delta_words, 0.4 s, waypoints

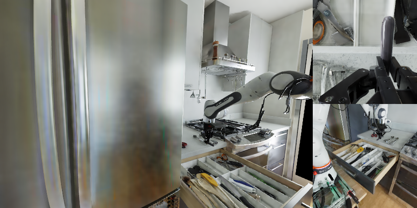R 429 394 920, -3 100 0, -90 -2 -43, 15. Camera 450, 0 9 100, 100 -2 0

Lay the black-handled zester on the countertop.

R left 30 down 6 away 66 tipaway 1 tipright 1 close 15
